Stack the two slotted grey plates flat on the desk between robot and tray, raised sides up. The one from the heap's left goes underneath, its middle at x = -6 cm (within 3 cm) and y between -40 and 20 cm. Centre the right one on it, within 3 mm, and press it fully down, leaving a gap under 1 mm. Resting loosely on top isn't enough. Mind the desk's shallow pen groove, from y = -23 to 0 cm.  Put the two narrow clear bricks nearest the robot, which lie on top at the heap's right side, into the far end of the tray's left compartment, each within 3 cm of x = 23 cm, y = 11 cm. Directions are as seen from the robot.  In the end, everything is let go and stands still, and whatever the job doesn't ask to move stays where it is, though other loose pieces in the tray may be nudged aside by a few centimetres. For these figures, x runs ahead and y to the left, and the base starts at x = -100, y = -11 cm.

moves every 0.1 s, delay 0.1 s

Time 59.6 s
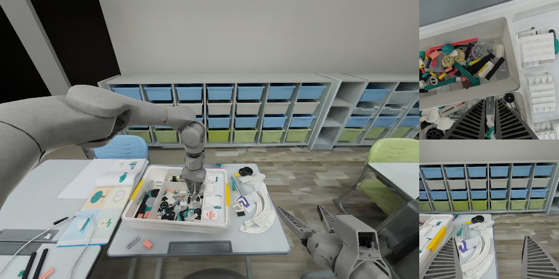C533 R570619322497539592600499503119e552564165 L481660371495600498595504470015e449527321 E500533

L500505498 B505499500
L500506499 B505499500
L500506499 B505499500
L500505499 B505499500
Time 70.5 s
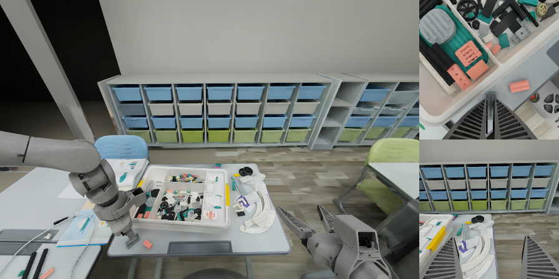C533 R570619322497539592600499503119e552564165 L425664323500600499572499431010e390514286 E500533

L501500496 B505499500
L501500497 B505499500
B505499500
B505499500
B505499500
B505499500
B505499500
L500502500 B505499500
L500505500 B505499500
L500506500 B505499500
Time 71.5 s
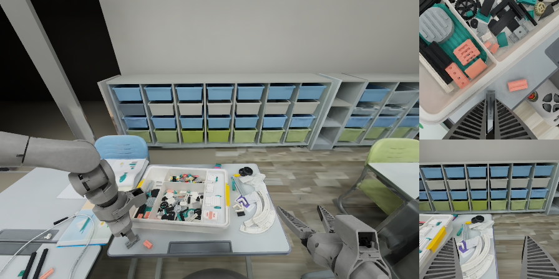C533 R570619322497539592600499503119e552564165 L426664322500600498572499431010e390514286 E500533

L501506501 B505499500
L500506502 B505499500
L500504503 B505499500
L500502503 B505499500
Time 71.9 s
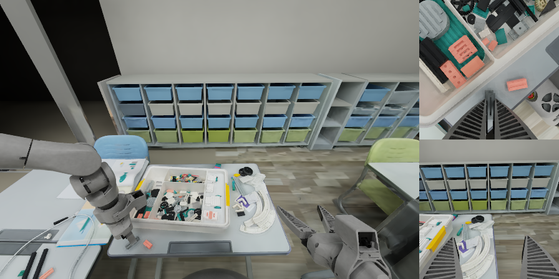C533 R570619322497539592600499503119e552564165 L426666321500600497573498431010e391515287 E500533

L500501504 B505499500
L500501504 B505499500
L500501504 B505499500
L500501504 B505499500
L499500503 B505499500
L499500502 B505499500
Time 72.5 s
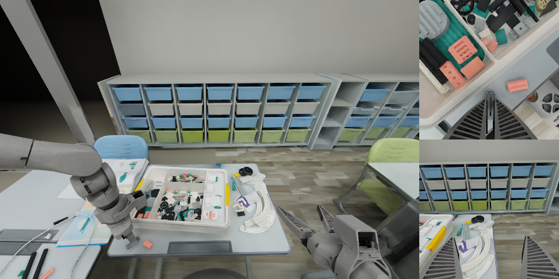C533 R570619322497539592600499503119e552564165 L426666322500600498573498431010e391515287 E500533

B505499500
B505499500
B505499500
B505499500
L501501501 B505499500
B505499500
L500502499 B505499500
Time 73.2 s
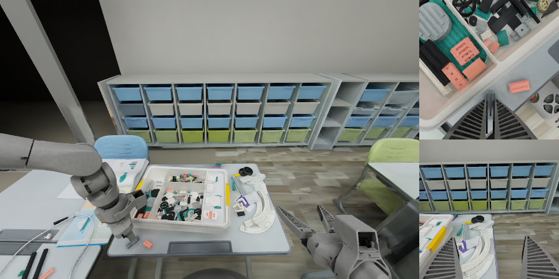C533 R570619322497539592600499503119e552564165 L426666323500600498572499431010e391516287 E500533

L500503499 B505499500
L500504499 B505499500
L501503499 B505499500
L501502499 B505499500
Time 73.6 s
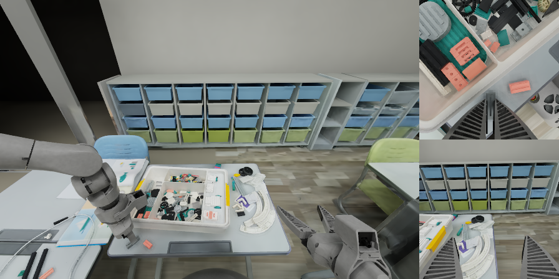C533 R570619322497539592600499503119e552564165 L426667323500600498572499431010e391516288 E500533

B505499500
B505499500
hold
hold
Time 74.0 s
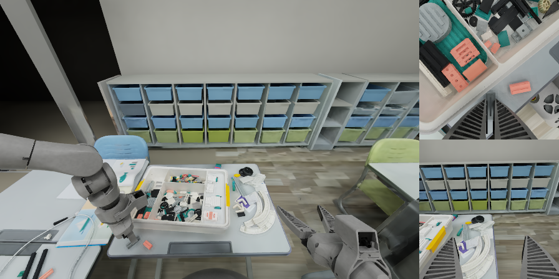C533 R570619323497539592600499503119e552564165 L426667323500600498572499431010e391516288 E500533

L500500500 B500500500
L500500500 B500500500
hold
hold
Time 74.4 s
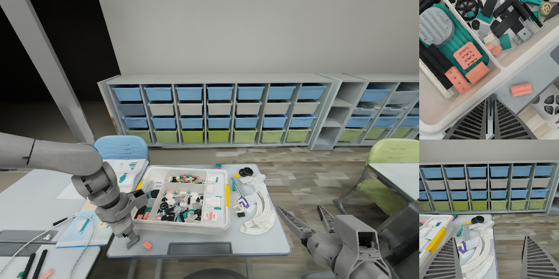C533 R570619322497539592600499503119e552564165 L426666324500600499572499431010e391515287 E500533

L500501498
L500501498
L501500498
hold
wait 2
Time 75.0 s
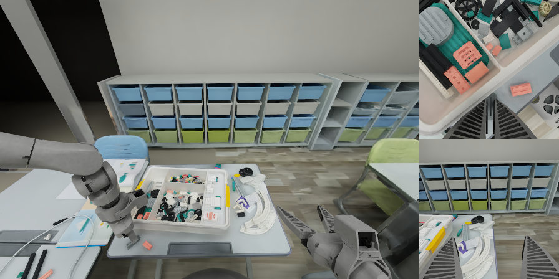C533 R570619322497539592600499503119e552564165 L426666323500600498573499431010e391515287 E500533

hold
L500498499
L500495498
L499493497
L498494496501500500500
L499496498
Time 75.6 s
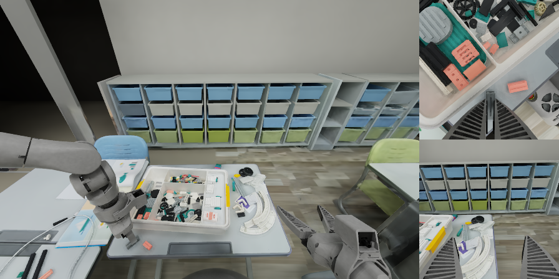C533 R570619322497539592600499503119e552564165 L426665321500600498572498431010e390515286 E500533

L499498502
L498500502
L498500502
L498500502
L498500501
hold
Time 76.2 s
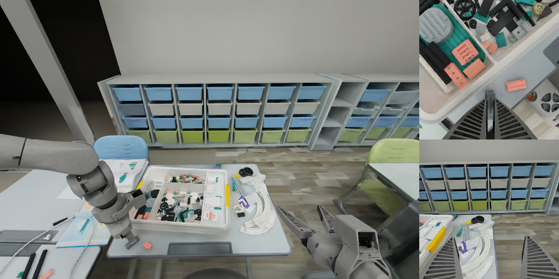C533 R570619322497539592600499503119e552564165 L426664321500600499572499431010e389515284 E500533

hold
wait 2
L501503501
L501505502
L502506503
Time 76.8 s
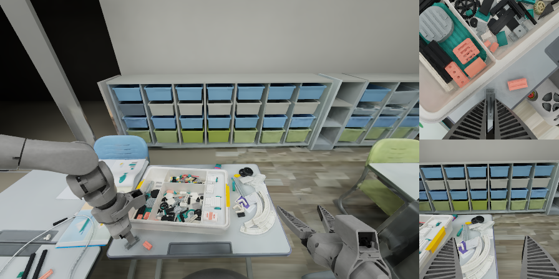C533 R570619322497539592600499503119e552564165 L425664321500600499572499431010e389515285 E500533

L502505503
L502505502
L502505502
L502504501
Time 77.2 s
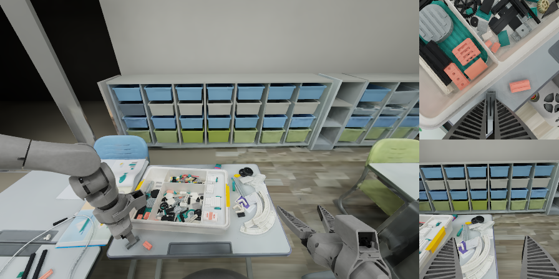C533 R570619322497539592600499503119e552564165 L425666322499600499572500431010e390515286 E500533

L502502501
L502501502
L502501502
L502501502
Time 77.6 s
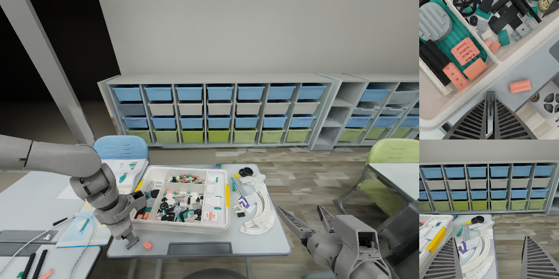C533 R570619322497539592600499503119e552564165 L426667322500600499572499431010e390516287 E500533

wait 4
L501500499
L501500497
L501500497
hold
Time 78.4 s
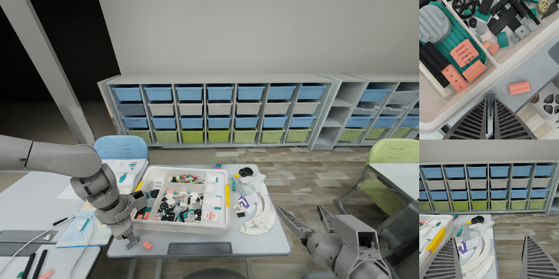C533 R570619322497539592600499503119e552564165 L426667322500600499572499431010e390516287 E500533

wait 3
L498501499
L498501499
L499501500
L499502500
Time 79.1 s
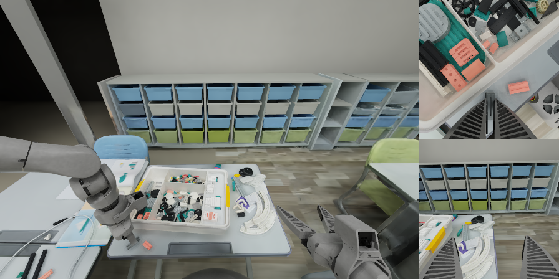C533 R570619322497539592600499503119e552564165 L426667322500600499572499431010e390516286 E500533

L499502500
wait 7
L501501500
L501502500
hold
hold
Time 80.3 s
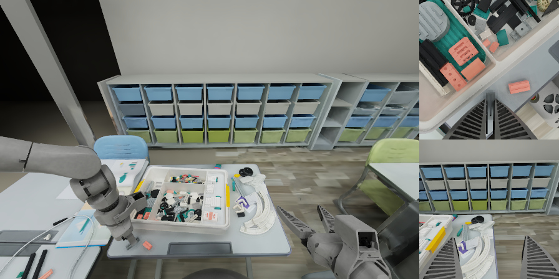C533 R570619322497539592600499503119e552564165 L426667322500600499572499431010e390516286 E500533

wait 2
L500498500
L500494500
L500491500
L500490500
L500493500
L501497499
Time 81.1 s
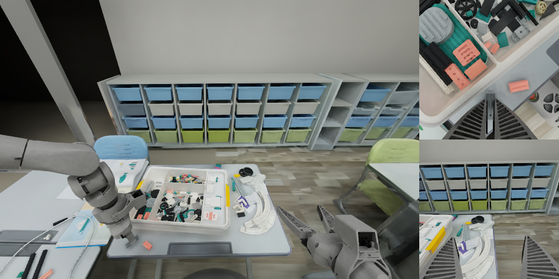C533 R570619322497539592600499503119e552564165 L426664322500600499572500431010e390515285 E500533

L501499498
L501499498
L501499498
hold
hold
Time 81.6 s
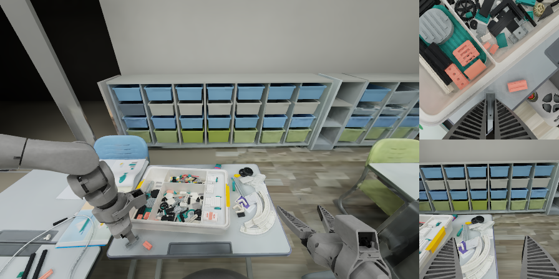C533 R570619322497539592600499503119e552564165 L426664322500600499572499431010e389515285 E500533

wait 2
L499504500
L499507500501500499500
L499508500
L501507499
L501506500
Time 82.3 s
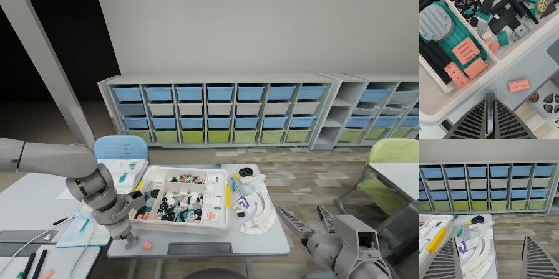C533 R570619322497539592600499503119e552564165 L426666322500600500572500431010e389516284 E500533

L500505500
L500504501
L500504501
L501502501
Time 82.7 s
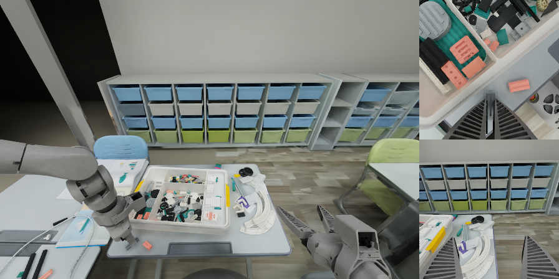C533 R570619322497539592600499503119e552564165 L425667321501600500573499431010e389516284 E500533

hold
L501501501500500500526
L500501501500500500526
L501501501500500500514
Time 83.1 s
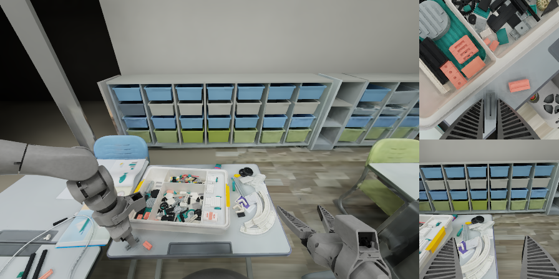C533 R570619322497539592600499503119e552564165 L425667321501600499572499431027e389517285 E500533

hold
hold
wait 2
L499490499
L498481498
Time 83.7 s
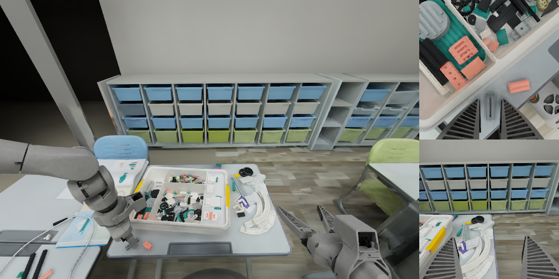C533 R570619322497539592600499503119e552564165 L426667321501600500572499431034e389516284 E500533

L492470492
L487463486
L487462490
L490465494
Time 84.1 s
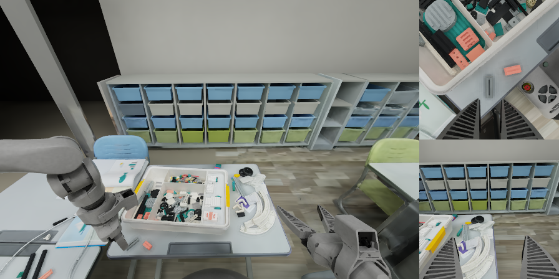C533 R570619322497539592600499503119e552564165 L421656316500600498572499431034e384515272 E500533

L496479499
L498483516505500500500
L499493510503500500500
hold
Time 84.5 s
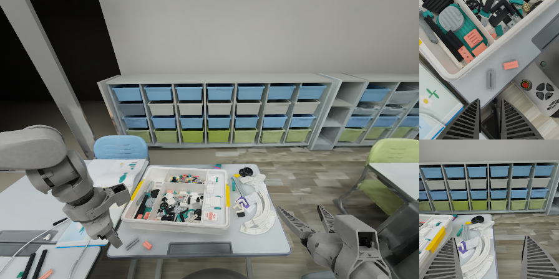C533 R570619322497539592600499503119e552564165 L419649315500600500573500431034e381516263 E500533

hold
hold
hold
hold
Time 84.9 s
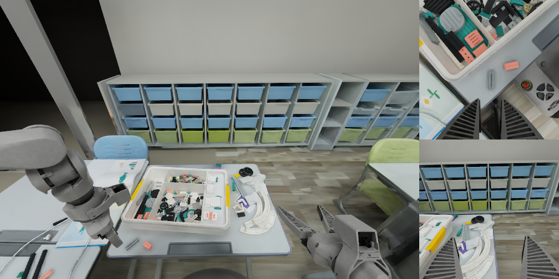C533 R570619322497539592600499503119e552564165 L419649315500600500573500431034e381516263 E500533

hold
hold
hold
hold
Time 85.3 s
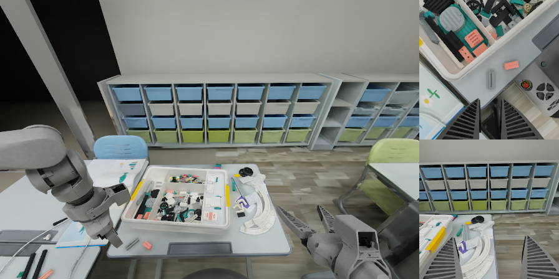C533 R570619322497539592600499503119e552564165 L419649315500600500573500431034e381516263 E500533

hold
hold
hold
hold
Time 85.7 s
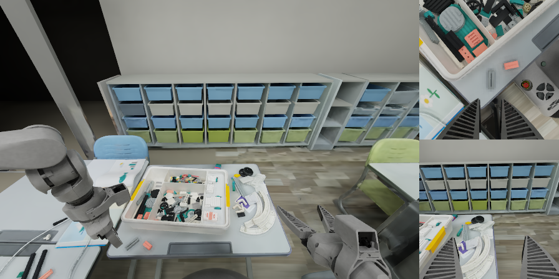C533 R570619322497539592600499503119e552564165 L419649315500600500573500431034e381516263 E500533

done
